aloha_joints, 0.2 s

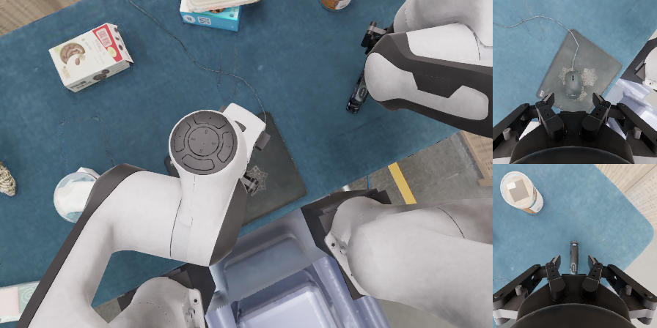R joints -11 -19 -16 -167 -17 154 -12, 324 -403 128, 7 -8 -99, -71 -70 1, 59. L joints -20 -22 -33 -165 -20 144 -24, 229 -7 132, 0 0 -100, -82 -57 0, 80. Camera 156 -29 799, 10 -3 -99, -37 -93 -1
[-0.349, -0.383, -0.570, -2.876, -0.349, 2.517, -0.419, 0.94, -0.196, -0.326, -0.286, -2.916, -0.295, 2.684, -0.201, 0.70]

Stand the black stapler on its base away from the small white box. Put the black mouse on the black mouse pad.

done
